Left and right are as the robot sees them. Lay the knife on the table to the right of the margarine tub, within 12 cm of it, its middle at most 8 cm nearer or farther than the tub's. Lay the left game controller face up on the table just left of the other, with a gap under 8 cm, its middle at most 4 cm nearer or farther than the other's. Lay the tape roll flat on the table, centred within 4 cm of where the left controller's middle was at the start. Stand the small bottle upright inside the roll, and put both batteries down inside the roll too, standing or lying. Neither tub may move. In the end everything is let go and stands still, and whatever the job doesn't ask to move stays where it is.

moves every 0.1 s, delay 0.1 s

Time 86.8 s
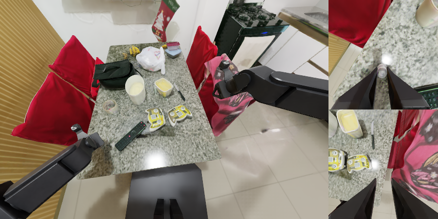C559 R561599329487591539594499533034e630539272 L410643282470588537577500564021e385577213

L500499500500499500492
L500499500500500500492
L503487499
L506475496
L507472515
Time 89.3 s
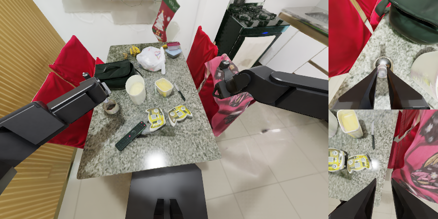C559 R561599329487591539594499533034e630539272 L412622340470588536577501563021e390567265

L497505501
L498506501
L500508499
L500508499
L499507500
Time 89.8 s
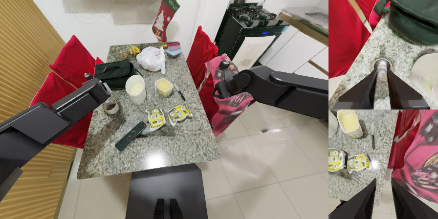C559 R561599329487591539594499533034e630539272 L412625341470588536577500564021e392570265

L499505500
L500503500
hold
hold
hold
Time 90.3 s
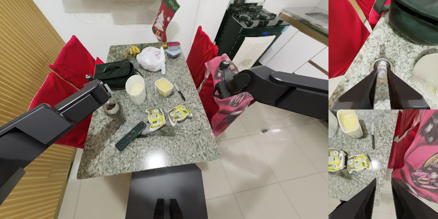C559 R561599329487591539594499533034e630539272 L412627342470588536577500564021e393571265

L498509500
L496519500
L495523499
L494520502
L493515506
L493515504
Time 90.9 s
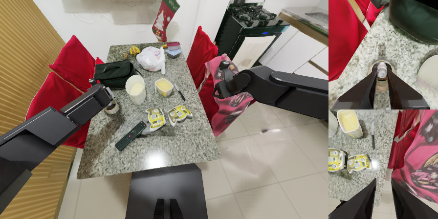C559 R561599329487591539594499533034e630539272 L410635343470588537578500563021e396575263

L495516500
L497515498
L499512499
L499509499
L499504500500500500514
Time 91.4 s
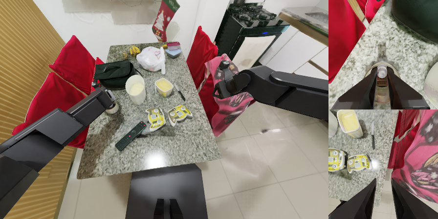C559 R561599329487591539594499533034e630539272 L409642344470588536577500564021e398578263

L499501499500500500511
L499499500500500500507
hold
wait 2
L500491499
L501483498
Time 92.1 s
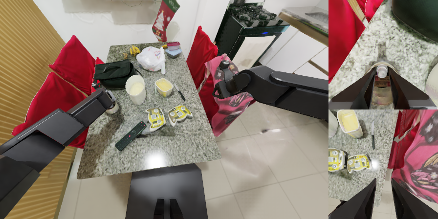C559 R561599329487591539594499533034e630539272 L409643344470588536577500564031e399578263

L502474499
L499469498
L498458496502502503500
L502450494503502503500
L507447493503503502500e484478501
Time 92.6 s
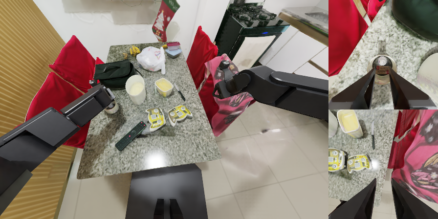C559 R561599329487591539594499533034e630539272 L412635340472590533576500565031e396575263

L509448492503503502500e485477504
L508460493502502501500
L503468496502503502500
L497480499502502503500
L495489499502501503500
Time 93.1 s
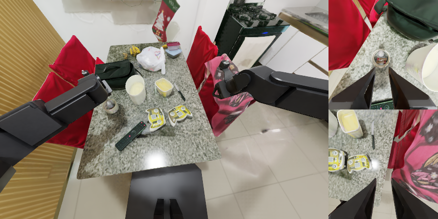C559 R561599329487591539594499533034e630539272 L417615336472590535577499564031e390566266

L494494499
L494494500
L493495499
L493495499
L494496499
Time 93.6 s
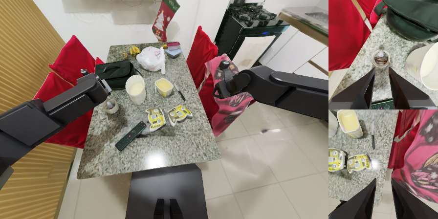C559 R561599329487591539594499533034e630539272 L417614336472589536577499564031e390565266

L497497500
L499498501
L499497501
L499498500
L499498500
hold
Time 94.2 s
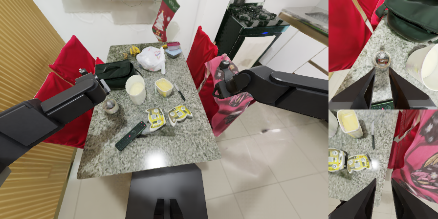C559 R561599329487591539594499533034e630539272 L416614335471589536577500563031e389564266

hold
hold
hold
hold
hold
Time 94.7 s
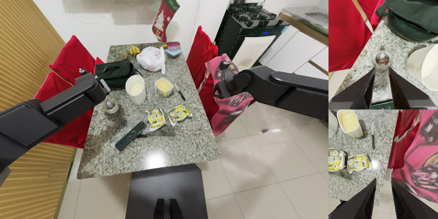C559 R561599329487591539594499533034e630539272 L416614335471588536577500563031e389564266

hold
hold
hold
hold
hold
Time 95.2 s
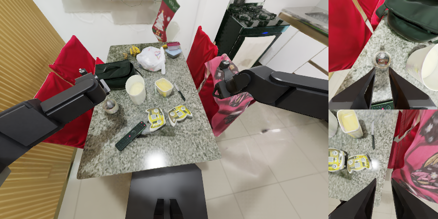C559 R561599329487591539594499533034e630539272 L416614335471588536577500563031e389564266

done
